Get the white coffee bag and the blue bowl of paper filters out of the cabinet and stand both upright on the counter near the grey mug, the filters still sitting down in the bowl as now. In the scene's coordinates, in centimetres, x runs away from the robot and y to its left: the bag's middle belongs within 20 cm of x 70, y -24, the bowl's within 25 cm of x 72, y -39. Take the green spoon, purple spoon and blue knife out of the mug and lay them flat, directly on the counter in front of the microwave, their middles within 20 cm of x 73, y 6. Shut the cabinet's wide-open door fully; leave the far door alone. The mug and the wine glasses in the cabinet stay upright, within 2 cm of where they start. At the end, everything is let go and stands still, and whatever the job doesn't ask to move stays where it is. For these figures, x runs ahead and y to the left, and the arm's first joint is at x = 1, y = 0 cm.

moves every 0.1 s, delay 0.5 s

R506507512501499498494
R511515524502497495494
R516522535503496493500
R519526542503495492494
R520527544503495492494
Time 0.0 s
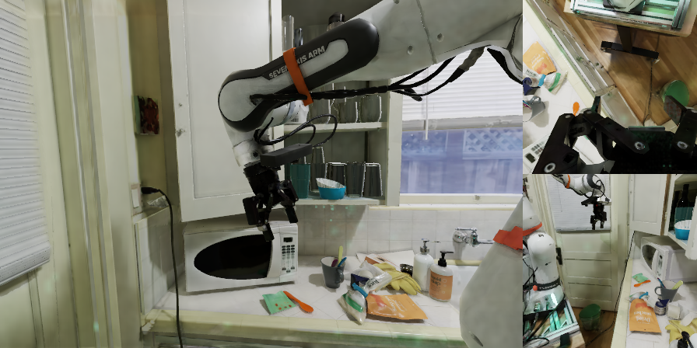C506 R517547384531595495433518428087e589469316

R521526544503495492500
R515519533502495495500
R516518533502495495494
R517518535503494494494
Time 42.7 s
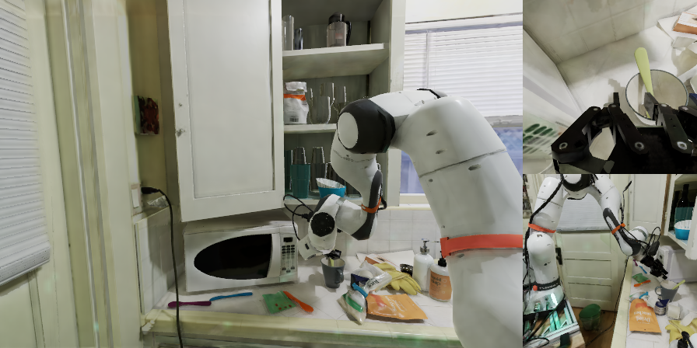C506 R567607490520562576590519461040e569486370

R511496505503497492500
R509496505503497493500
R509495506503497493500
R509495506503497493500
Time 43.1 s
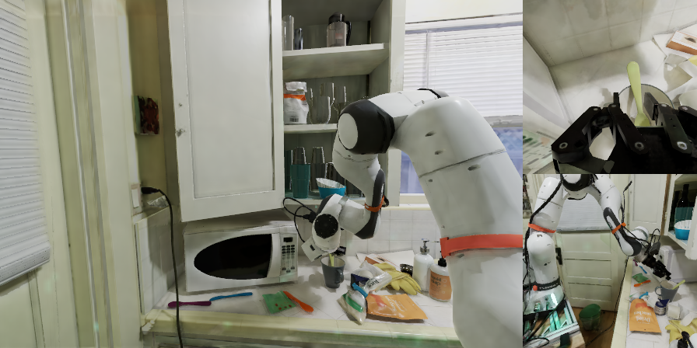C506 R572605492523558578593510465040e569486371

R506495506503498495500
R503496505503498496500
R501496504503498498500
R500496503502498498500
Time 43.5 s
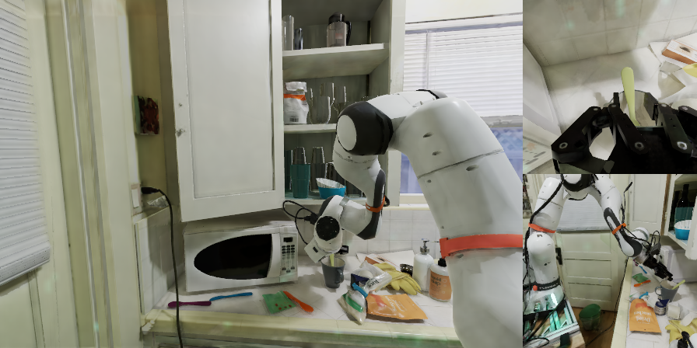C506 R575605493526556579594504467040e569486371

R500496503502499499500
R500496503
R499496503
R499497502
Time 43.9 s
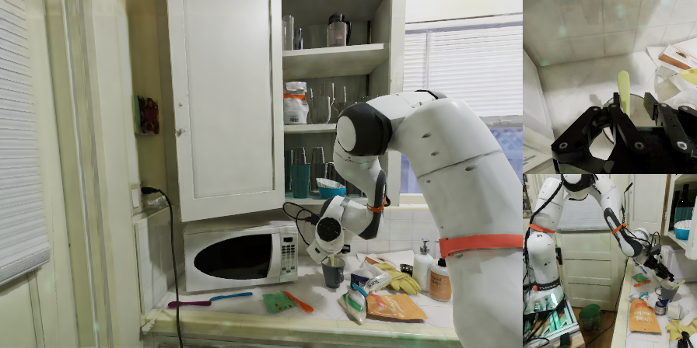C506 R577605494527555579595500467040e569486371

R498498501
hold
hold
hold
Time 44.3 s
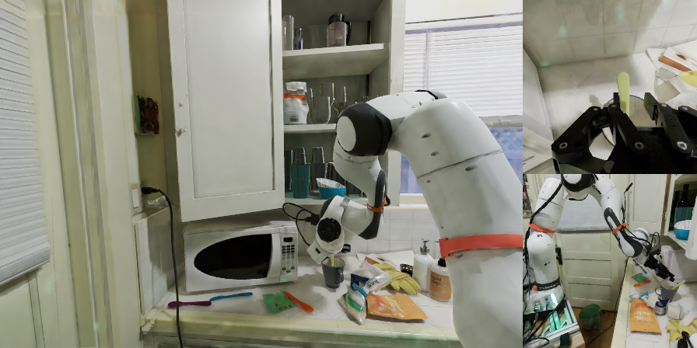C506 R578605495527554580595499468040e569486371

hold
hold
hold
hold
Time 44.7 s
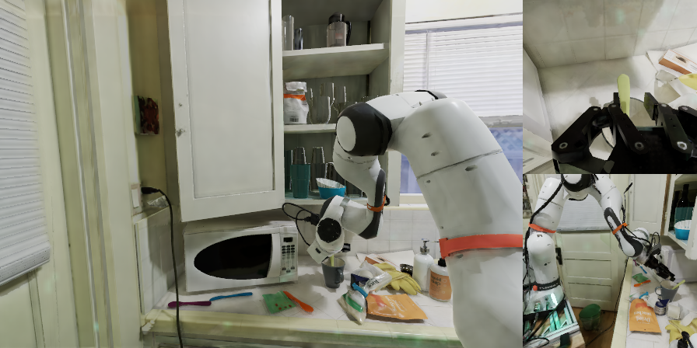C506 R578604495527553580595499469040e569486371

hold
hold
R504508511497496496500
R506517523494492492500
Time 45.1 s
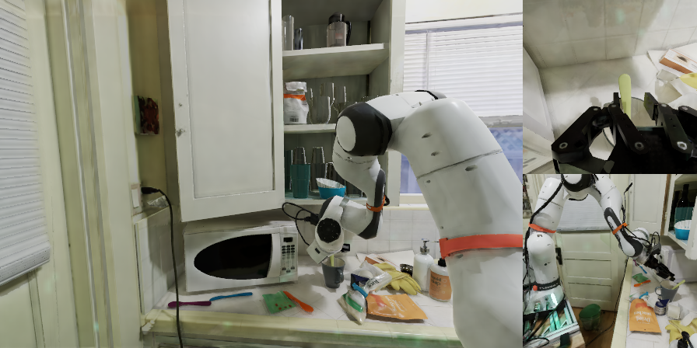C506 R577604495527553580595500468040e569487372

R508521528494493493500
R508526529494495495500
R506526525494497497500
R503524521495497498500
R501520516495497499500
R500517513496498500500
R500513509496498500500
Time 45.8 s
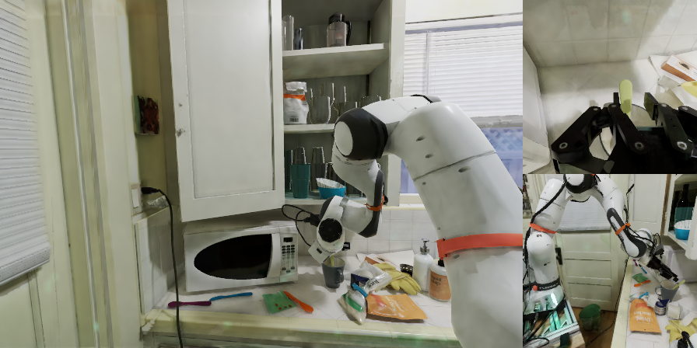C506 R579605500526553581596495473040e568489374

R500512507496498500500
R499510504496498500460
R499509503496498500460
R499509501496499500463
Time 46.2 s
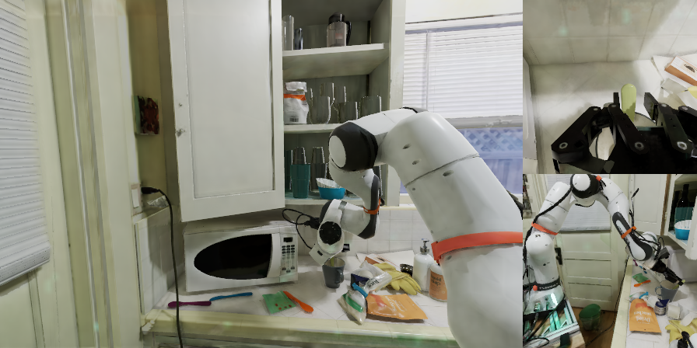C506 R581610505526553581596493474040e567494380

R499509501496499501473
R499509501496499500479
R499509501496499500479
R500509500497499500479
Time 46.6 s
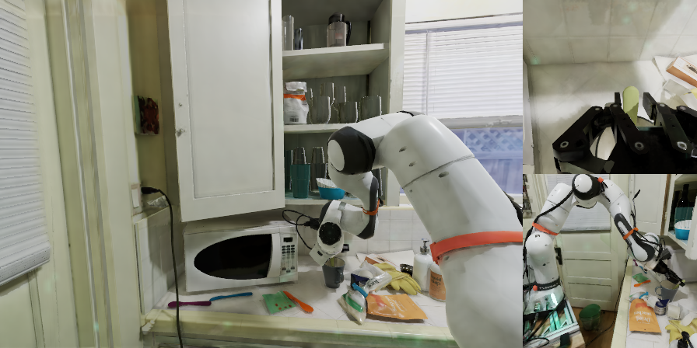C506 R581611507526553581596492474031e567495381

R500508499
R500508499
R500508498
R500507497
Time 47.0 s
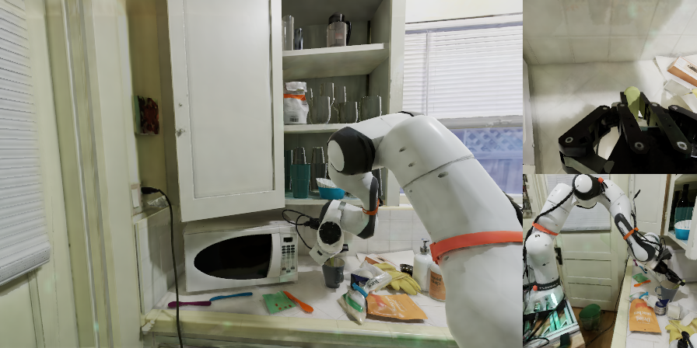C506 R580611507525554580596492475021e567496382

R500507496
R500507496
R500507496
R500507496
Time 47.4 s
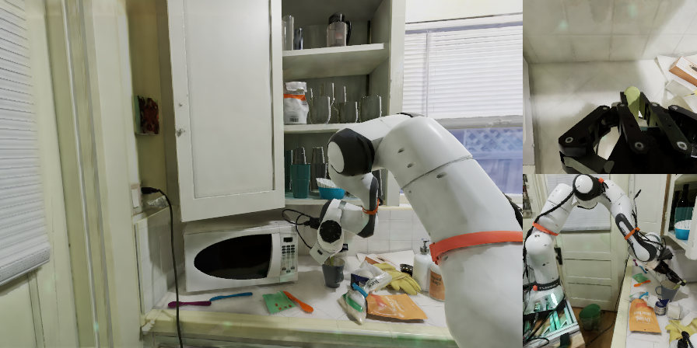C506 R580611508525555580597492476021e568496382

R500500496501500500490
R500494496503500500490
R499485496507500499490
R499476497510500499490
R500466497514501499490
R500457496516501499490
R499450493518501499490
R497446490519501499490
R495444482521500498490
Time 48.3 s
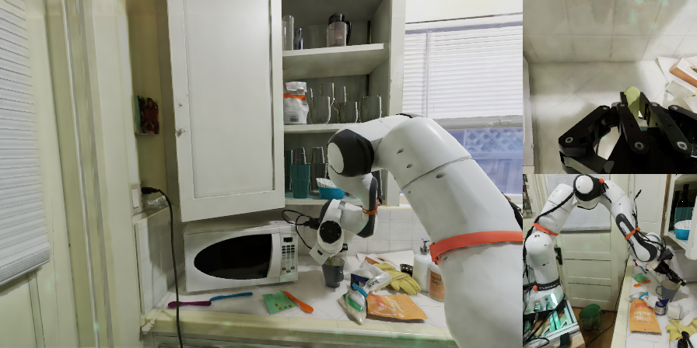C506 R580611509525554581597491476021e568496382

R494444474523500498490
R493444467524500498490
R493444462524499499490
R493444460524499499490
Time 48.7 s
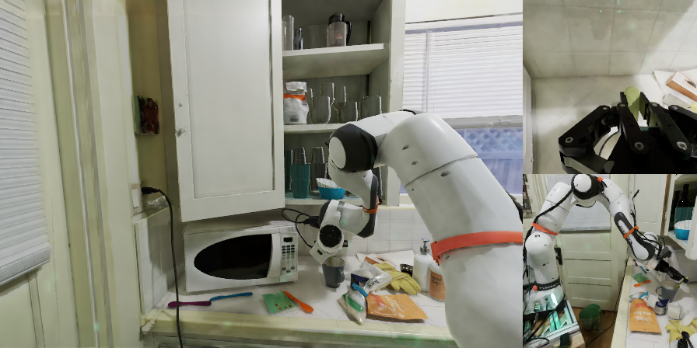C506 R581604510526544586596492475021e568494380

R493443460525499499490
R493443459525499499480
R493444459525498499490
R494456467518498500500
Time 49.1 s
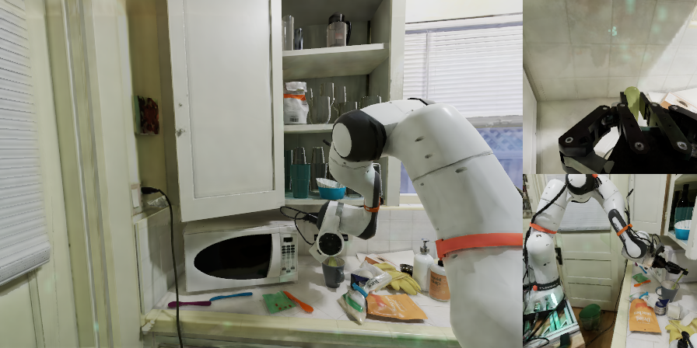C506 R580593508528525593596493473021e568489374

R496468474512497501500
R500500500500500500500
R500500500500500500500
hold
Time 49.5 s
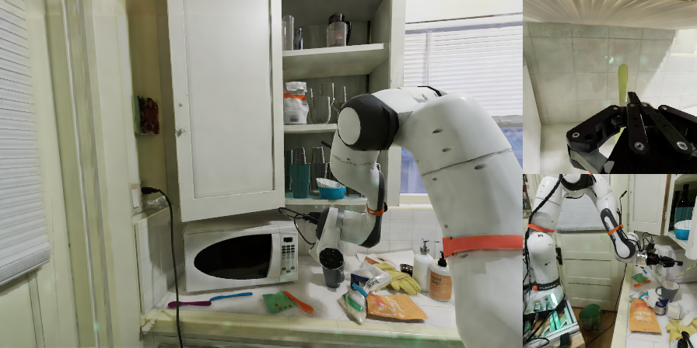C506 R579581501529504596596496471000e568484368

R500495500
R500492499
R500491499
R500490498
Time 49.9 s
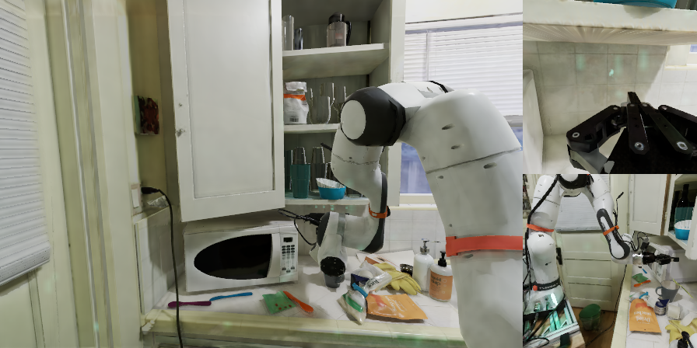C506 R578577497529497596596496471000e568483365

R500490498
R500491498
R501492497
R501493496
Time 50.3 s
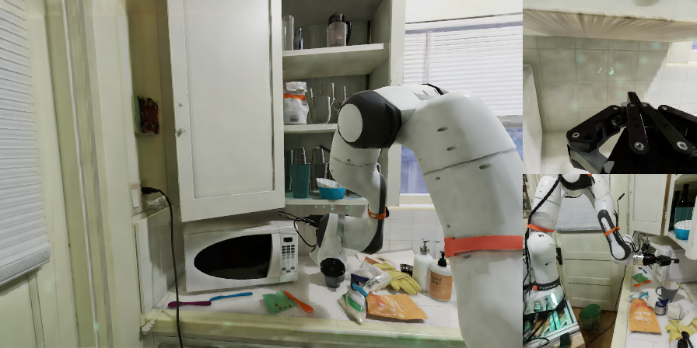C506 R578579497529497596596495471000e567483366

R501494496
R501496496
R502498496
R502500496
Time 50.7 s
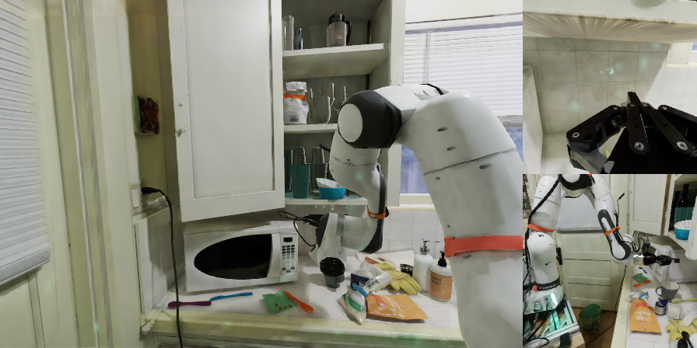C506 R578578498529497596596496471000e567483366

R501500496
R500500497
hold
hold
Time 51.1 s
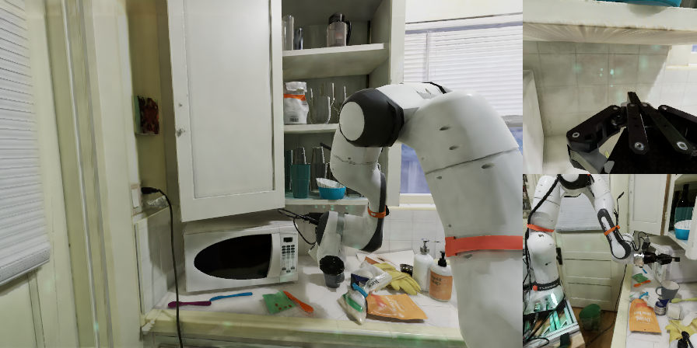C506 R578576498529496596596497471000e568483366

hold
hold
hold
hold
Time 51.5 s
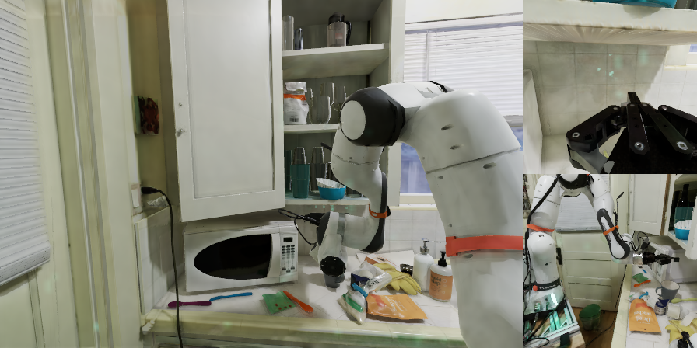C506 R579576497529496596596496471000e568483365

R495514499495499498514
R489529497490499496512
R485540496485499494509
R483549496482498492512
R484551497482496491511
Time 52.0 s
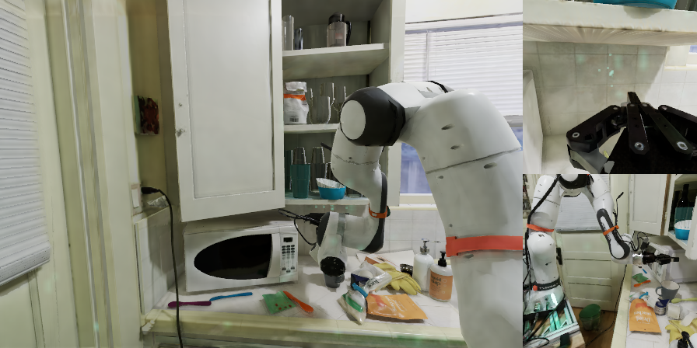C506 R579576497529496596596496471000e568482365

R485548500483496492512
R489539503487497494500
R490533505488496494506
R491530506489496495506
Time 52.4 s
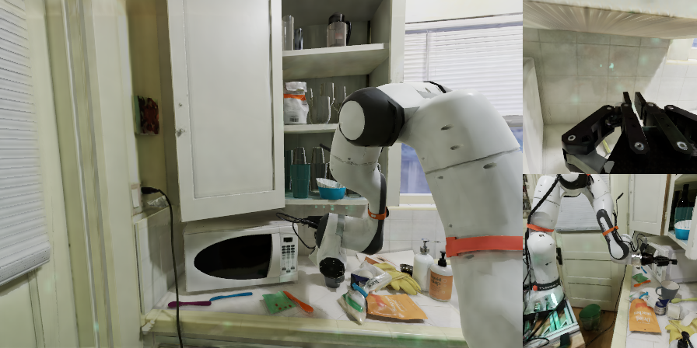C506 R577582495528502596596491472012e567483365

R491528506490496495506
R492525507491496496500
R493523507492496496500
R493522507492496496500
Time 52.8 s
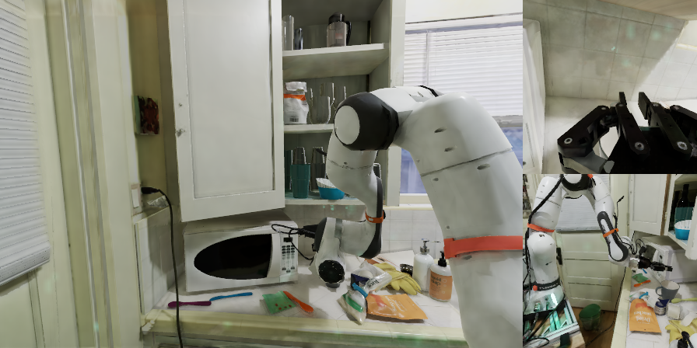C506 R574593492526514596595482476024e565484367

R493521507492496497500
R493521507493496497500
R494520507493496497500
R495518508494496497500
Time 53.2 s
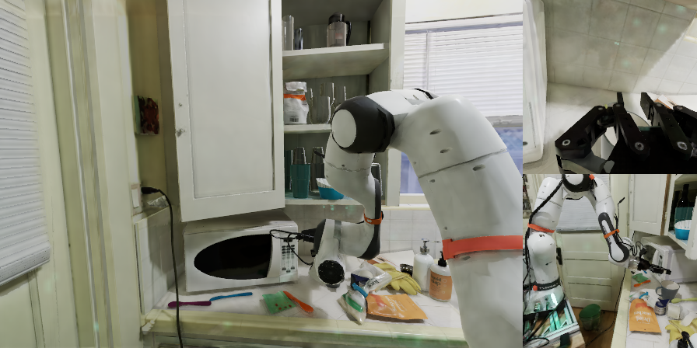C506 R572598491525519595595477479030e564486368

R495515508495496498500
R496513509496497498500
R496512508496497498500
R496511508496497498500
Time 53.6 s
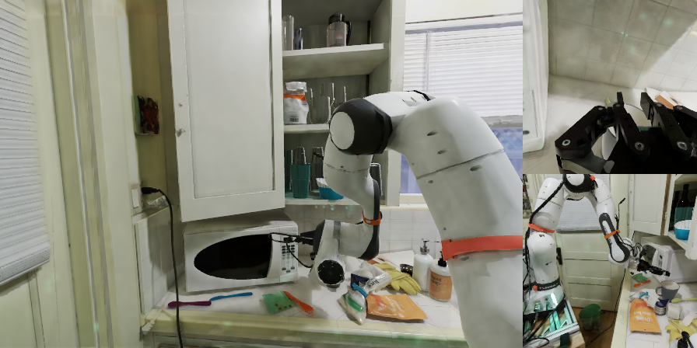C506 R572601490525523594595474481030e564486369

R496511508496497499500
R497509508497498499500
R499507506
R500504503
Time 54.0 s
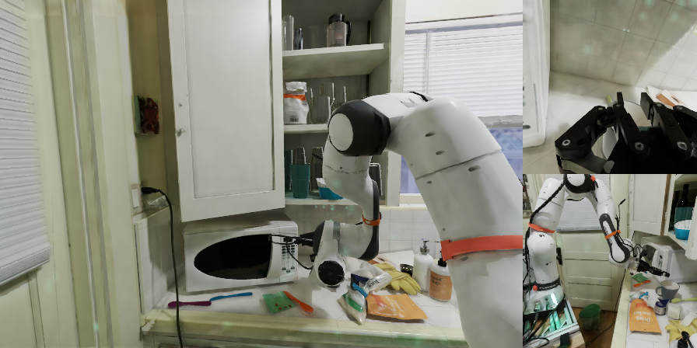C506 R571602490524524594595473483030e563487369

R499502501
hold
hold
R500498499
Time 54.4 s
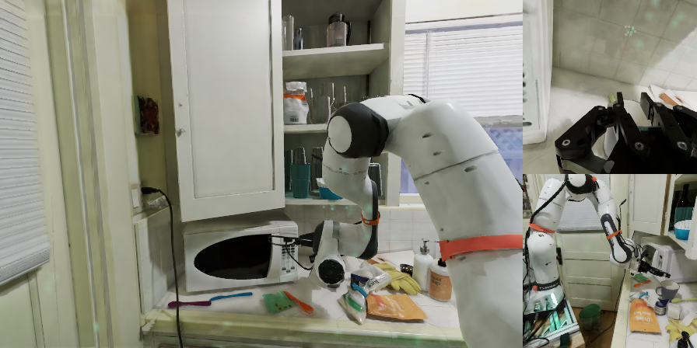C506 R570604492523526594595472485030e563488370

R501498498
R501498499
R501498498
R501498498
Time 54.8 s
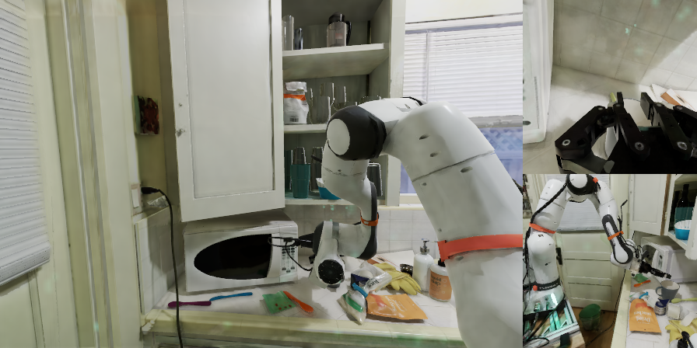C506 R570605493522527594595471486030e563489372

R501498498
R501498498
R501498498
R501498498
R501498498
R501499498
R501499498
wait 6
R498491489499499502500
R496482476497498504500
R494473464496498506500
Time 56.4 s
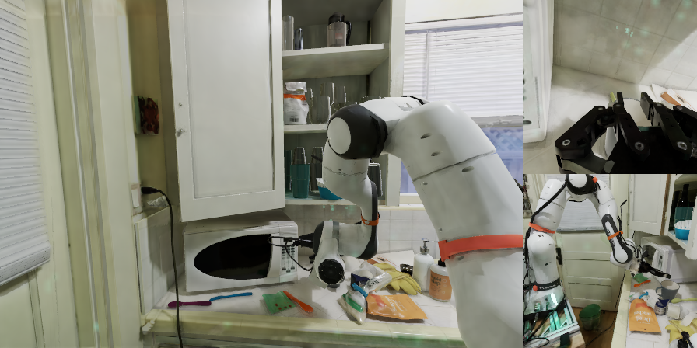C506 R570605492522527594595471486030e564488371

R491466456495497508500
R488465452494496509500
R485467451493496510500
R486471454493496509500
R484473455493496510500
R482475456492495511500
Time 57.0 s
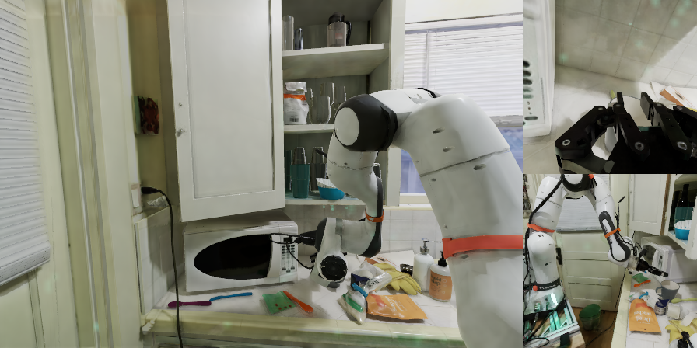C506 R570602487521530593596474487030e567484366

R480475456491495512500
R485480467494497510500
R486479467494497510500
R486481465493497511500
